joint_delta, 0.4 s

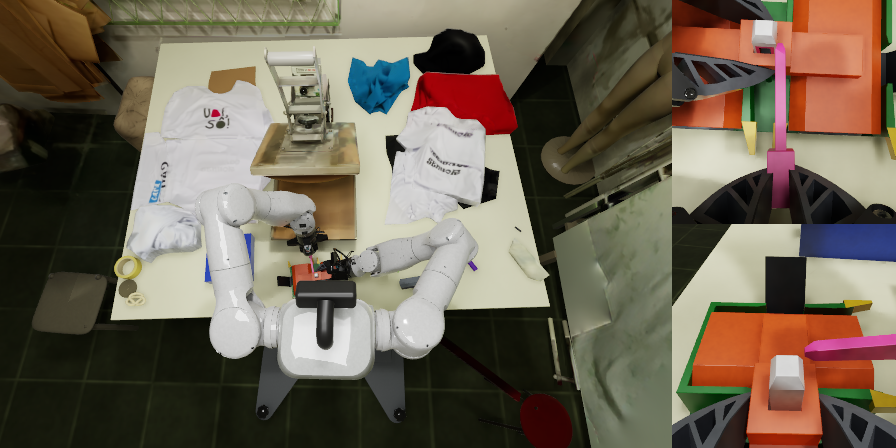R joints -16 -58 -50 -104 48 -14 1, 201 56 47, -12 82 -56, 99 16 2, 32. L joints -21 -79 62 -100 -20 -22 -34, 284 91 91, -30 -5 -95, -19 98 1, 14. Camera -15 -31 1343, 32 2 -95, 2 -100 -1

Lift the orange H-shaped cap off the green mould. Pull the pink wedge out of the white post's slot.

R499499500500500500500468 L456539513450490513504486
